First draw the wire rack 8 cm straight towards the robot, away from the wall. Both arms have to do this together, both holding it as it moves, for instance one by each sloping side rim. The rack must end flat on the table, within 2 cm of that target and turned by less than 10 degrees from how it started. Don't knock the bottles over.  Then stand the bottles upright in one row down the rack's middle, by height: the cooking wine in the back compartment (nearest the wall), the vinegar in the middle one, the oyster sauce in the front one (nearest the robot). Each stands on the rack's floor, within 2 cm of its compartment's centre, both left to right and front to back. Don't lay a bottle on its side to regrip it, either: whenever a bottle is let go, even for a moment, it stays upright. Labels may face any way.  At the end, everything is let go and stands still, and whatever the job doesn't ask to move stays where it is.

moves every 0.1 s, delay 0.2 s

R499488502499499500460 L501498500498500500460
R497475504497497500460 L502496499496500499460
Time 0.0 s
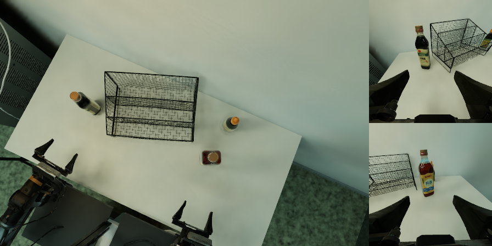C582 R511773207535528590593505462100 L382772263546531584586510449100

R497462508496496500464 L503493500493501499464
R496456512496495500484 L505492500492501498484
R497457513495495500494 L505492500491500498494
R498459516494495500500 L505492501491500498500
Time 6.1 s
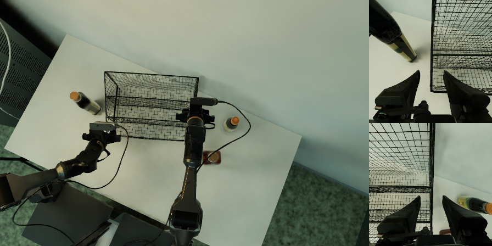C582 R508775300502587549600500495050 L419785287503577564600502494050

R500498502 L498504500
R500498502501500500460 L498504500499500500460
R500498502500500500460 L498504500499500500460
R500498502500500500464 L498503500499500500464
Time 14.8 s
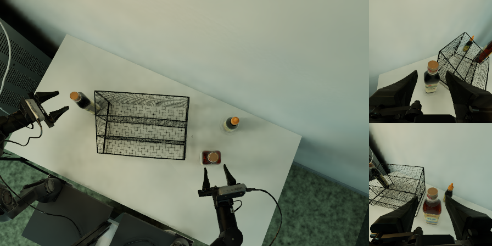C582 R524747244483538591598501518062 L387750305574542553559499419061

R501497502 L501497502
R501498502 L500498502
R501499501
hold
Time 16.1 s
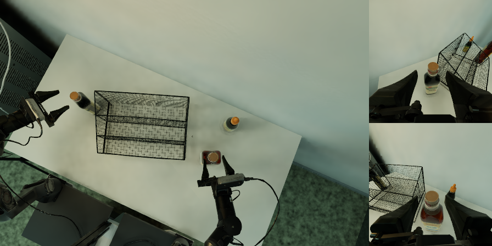C582 R523754254483537591598503517062 L388749306574540553558500419061

R501498506
R501496503501499498460
R501495502501499498460
R501495502501499498460
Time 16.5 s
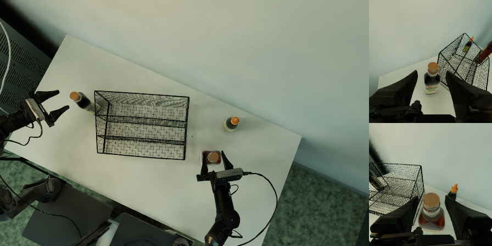C582 R523755256484537591599502517048 L388749306574540553558500419061

R500495501501499499467
R500495501501499499467
R500496501501499499467
R500496501
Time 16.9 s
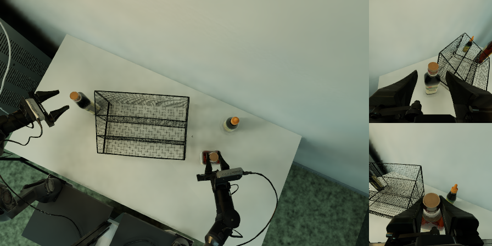C582 R523755256484537591599502517034 L388750306574540553558500419061

R500496501
R498481501504499498490
R496467502508498497490
R496450501508499497490
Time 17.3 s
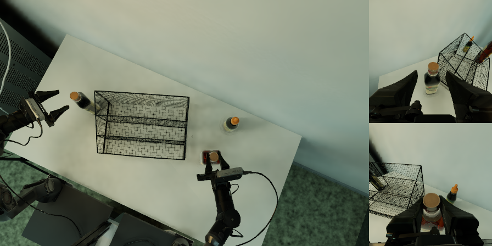C582 R523755256483538591598502518034 L388750306574540553558500419061

R496433499508500498490
R495416498508502499490
R493430498508502500490
R492429496507502500490
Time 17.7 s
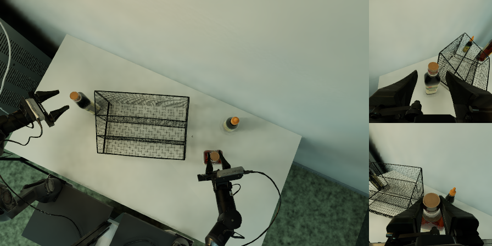C582 R524745257484538591598498518034 L388750306574540553558500419061

R487427498507502501490
R484416499507503501490
R485430499508503501490
R479429501508502501490
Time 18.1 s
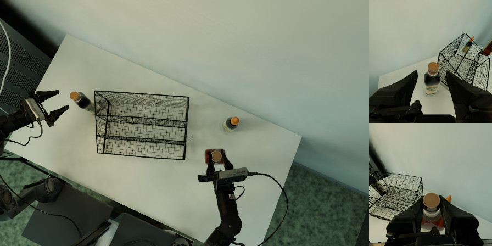C582 R523730257486538591599497516034 L388750306574540553558500419061

R474429504508502502490
R469423509508503502490
R464420513509503503490
R460426519509504504490
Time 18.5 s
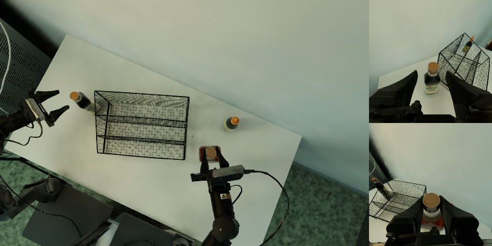C582 R515715259484539591598497518034 L388750306574540553558500419061

R459433523509505504490
R462443523509506504490
R467448522511506503490
R472450520512506503490
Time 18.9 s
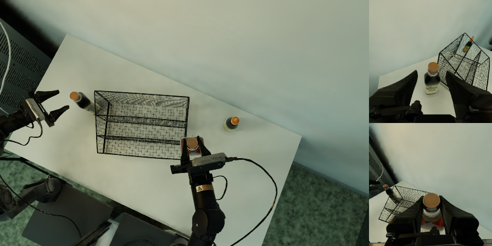C582 R499703267482543589598501520034 L388750306574540553558500419061

R473450520513507503490
R471449520514507503490
R471450518514507503490
R469451517514506503490
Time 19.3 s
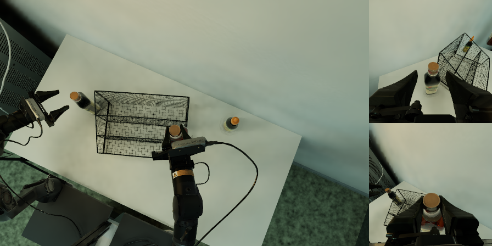C582 R488701275485546587599501517034 L388750306574540553558500419061

R469452517514506503490
R470452515514506503490
R481452508515505503490
R485453504515503503490
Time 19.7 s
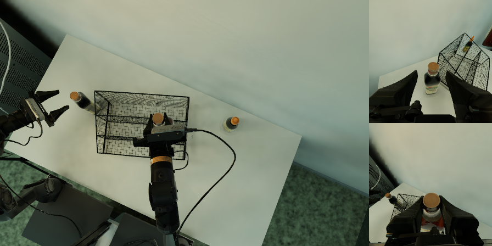C582 R476700283490549587599500511034 L388750306574540553558500419061

R487453502516502503490
R488453502516501502490
R489453501516501503490
R491453500516501503490
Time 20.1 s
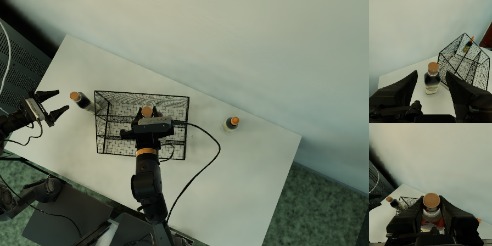C582 R470700287492550587600500509034 L388750306574540553558500419061

R493453498516501503490
R494453498516501503490
R495453498516501503490
R496453498516500503490
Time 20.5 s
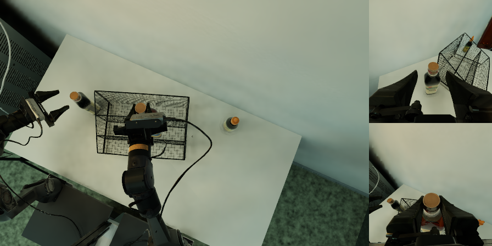C582 R466700288493550586600500508034 L388750306574540553558500419061

R497454496516500503490
R500454495516500503490
R502454494516500503490
R503453493517500503490
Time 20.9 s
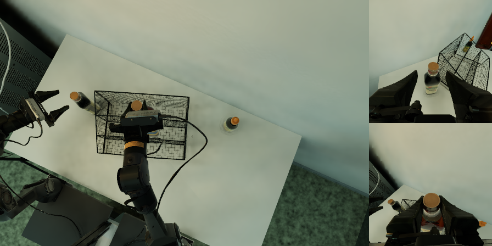C582 R464700290493550586600500508034 L388750306574540553558500419061

R504453493517500503490
R504453493517500503490
R503450492517500504490
R503453493516500503490
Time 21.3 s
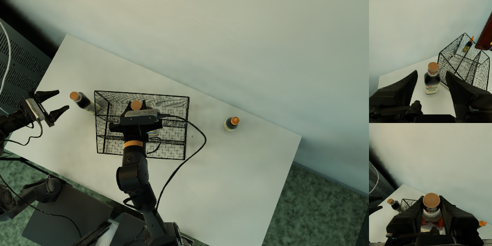C582 R464701290493550586600500508034 L388750306574540553558500419061

R501462495513500503490
R499476498509499502490
R498489501505499501490
R497499503
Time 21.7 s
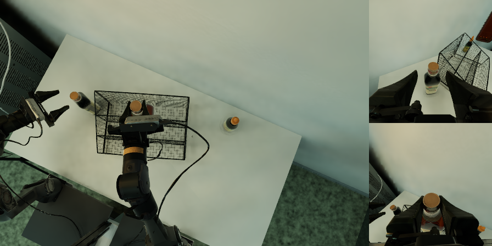C582 R465689288493538592600501507034 L388750306574540553558500419061

R498504503
R499505502
R499503501
hold
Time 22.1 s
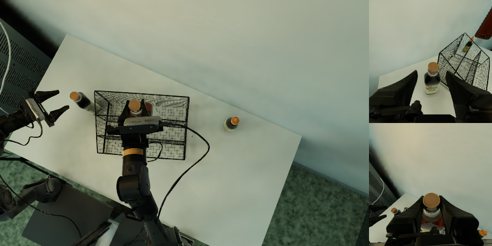C582 R465689288492537592600501508034 L388750306574540553558500419061

hold
hold
hold
hold
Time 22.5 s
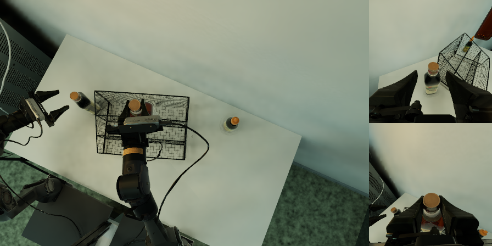C582 R465689288492537593600501508034 L388750306574540553558500419061

hold
R497505507
R494511514
R489519524
R485526531
R484531534
R485530533500500500490
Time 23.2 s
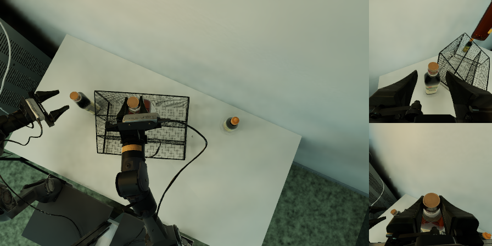C582 R462692293492536593600502508034 L388750306574540553558500419061

R489520524
R493510517
R497506509 L509506504
R500504504 L519512508
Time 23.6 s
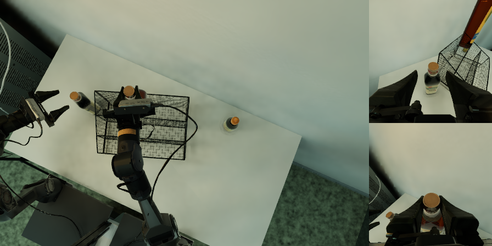C582 R457702302491537592600502509034 L388750306574540553558500419061

R501510502 L524518513
R502514500 L525522515
R503521498 L520520514
R503527498 L515516511
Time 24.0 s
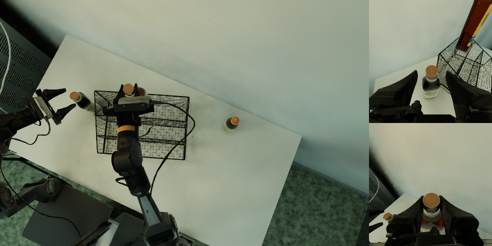C582 R457707304491538592600502508034 L395754309575540553558500418061

R503532499501501500490 L507510506
R503535500 L503506502
R503524499 L501503499
R504523499501502499490 L500503498499501499460
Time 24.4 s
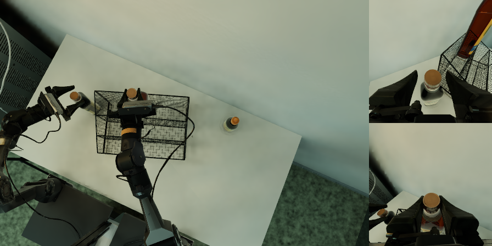C582 R457720303492538592600502508034 L399757312574540554558501419061

R506523499501503499490 L500503498499501499460
R508524498501503499490 L500503498499501499460
R509526499501504499490 L500501498499500499467
R511524500501505499490 L500501498499500499468
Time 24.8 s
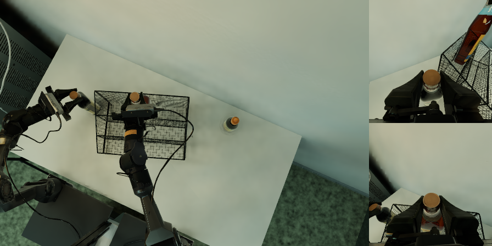C582 R457732303493538592600502507034 L399758312574540553558501418032

R513521500501506499490 L500501498499500499468
R515516500501506498490 L500501498
R516513501502507498490 L501501498
R518510501502508497490 L503486498502501498490
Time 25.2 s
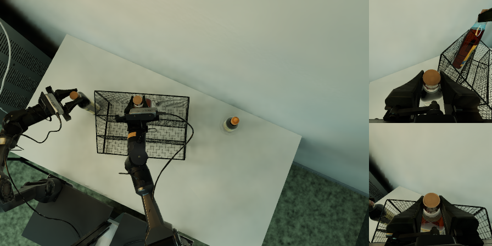C582 R458740303493538592600502506034 L399758312575540553558501418032

R521507502502510497490 L505471498504502496490
R521504502502510497490 L502458495504498497490
R521502502501510497490 L500445493504495497490
R521502503501510496490 L498437493506493498490
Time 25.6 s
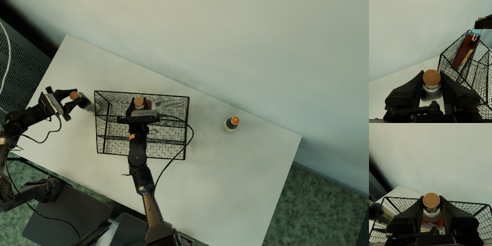C582 R458743303494536593600503506034 L399757311575541552558498419032

R520503503501509496490 L495432495508491499490
R520505503501509496490 L493432494508489499490
R521507503501509496490 L492432493507487500490
R521505503501510497490 L494444495507490500490
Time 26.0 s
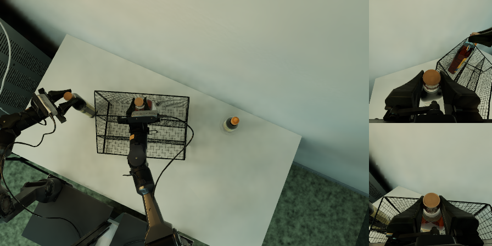C582 R458744302493535593600502506034 L397744308570541559565498424032

R522502503501510497529 L496443493508491499490
R523501503501511497529 L496440490508491499490
R523502503500511496524 L496433487509490498490
R523520504496511495505 L496441490509491498490
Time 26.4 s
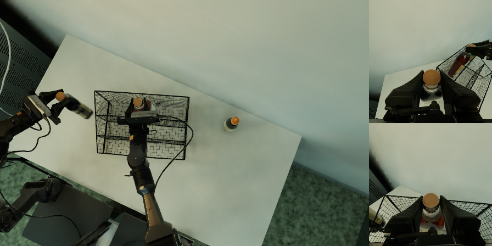C582 R457739302491531595600504508057 L396734305565543563571497430032

R523531496493511495500 L498441488510492498490
R522528487492510495500 L500439485510492498490
R519519479493508496500 L501433481510492498490
R516509482495507497500 L500440485511493497490
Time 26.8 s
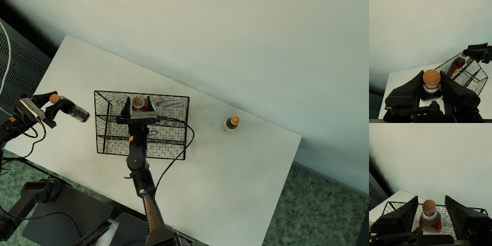C582 R459740301494532595600502505062 L396724301561543567575497434032

R521503478495509497500 L504442482511494497490
R526504473494510497500 L509443478510496497490
R531505467492511497500 L513438474510496496490
R527508475493510497500 L508443480511496495490
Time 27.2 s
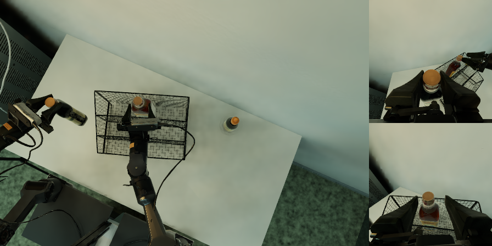C582 R460737294495534594600502505062 L398715296558544569577497437032

R534512477492511497500 L512447481511497494490
R541515477491511497500 L517450480511498494490
R548516475490512497500 L520449479512498494490
R555517477489513497500 L521449483512497492490
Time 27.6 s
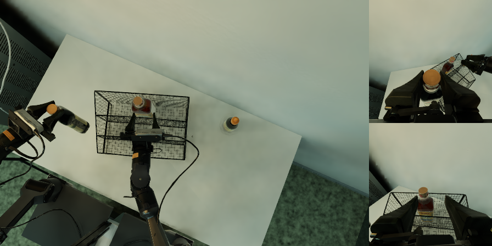C582 R465734285498537593600503501062 L404710288558547567577497436032

R558520479488514498500 L521451488513497491490
R558523481487513498500 L521453491513497491490
R557526484487513498500 L527457494513497491490
R557529485486512498500 L532459495512496490490
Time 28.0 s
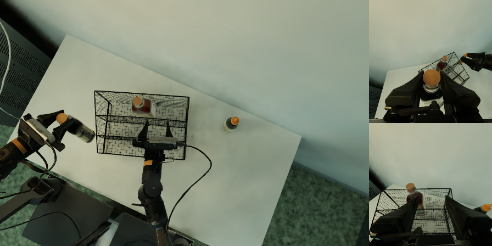C582 R479734279505542591600503493062 L413707282556549566577498436032

R555530487486511499500 L534461496511496490490
R554532488486510499500 L537463498510494490490
R551533490486509500500 L540465499510494490490
R549534492487508501500 L542467500509493490490
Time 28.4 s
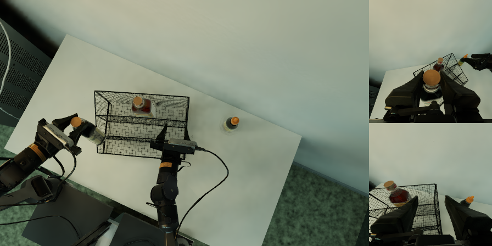C582 R494737277513548587599502484062 L424708280552549570580500440032

R535530493488506501500 L529465501509496489490
R534533495488506501500 L529465503509495489490
R537537497487506501500 L532466505509493490490
R542538498487507502500 L536466507509492491490
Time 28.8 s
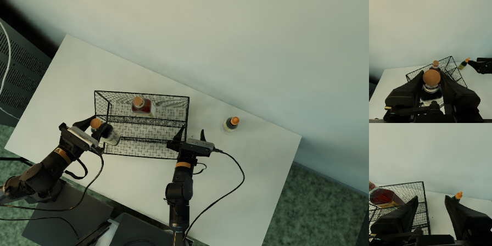C582 R506740276517553583598502479062 L436710280546549574585500448032

R532533498488505502500 L529466505509494491490
R526530498489504502500 L523466505509496491490
R523529498489504502500 L518465506509497491490
R522529498489504502500 L517464507509498491490
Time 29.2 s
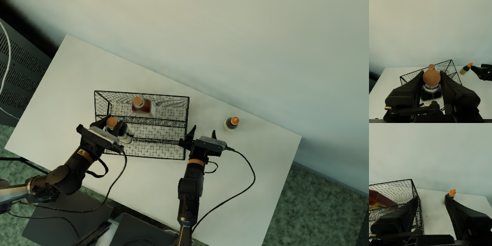C582 R516745276520557580597501475062 L447711282538549579590501456032

R520529497490504503500 L515464506509499491490
R517528496490503503500 L512463505508499491490
R514527496490503503500 L509463504508500491490
R512526496490503503500 L508463504508500491490
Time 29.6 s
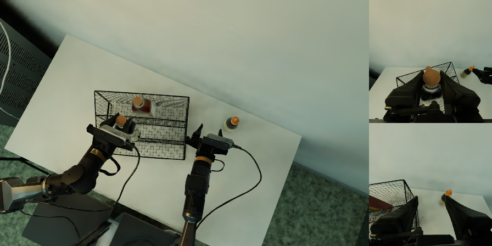C582 R522747277522559578596500473062 L453712283534548581592502461032

R511526495490503503500 L507463504509500491490
R511527494490503503500 L507462504509500491490
R511528494490502503500 L506462503509501491490
R508526494490502503500 L503462502509501491490
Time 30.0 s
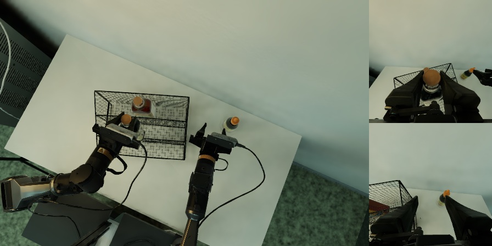C582 R525748278523560577596500471062 L456713285531548582593502464032

R505525494491502503500 L500461502509502491490
R503523493491502503500 L499461501509502491490
R503523493491502503500 L498461501508502491490
R503523493491502503500 L498461501508502491490
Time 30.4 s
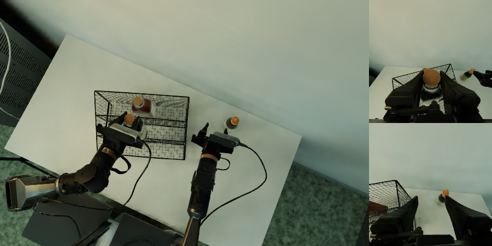C582 R526749279523560577596500471062 L457713285531548582593502464032

R503523493491502503500 L498461501508502492490
R503520493493501503500 L498466501508503493490
R502513495495501502500 L498476500506503495490
R500507497 L499485500503502497490
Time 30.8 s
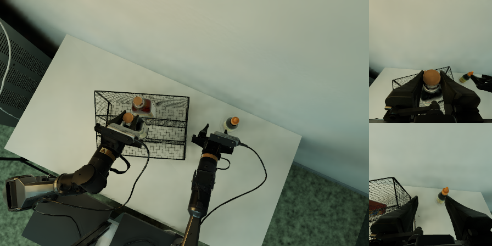C582 R526753277523565573595500470062 L457707285533543584593499464032

R499505498 L500494500
R499502500
L501502500
L501502500
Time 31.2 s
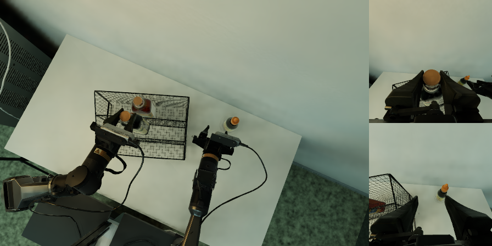C582 R527754277522567571595501470062 L457703285535540585593497463032

L501502500
L501502500
L501502500
L501502500
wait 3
R512504498499501500500 L500506500
R524507497498502501500 L499511500
R534514500496503501500 L499520500
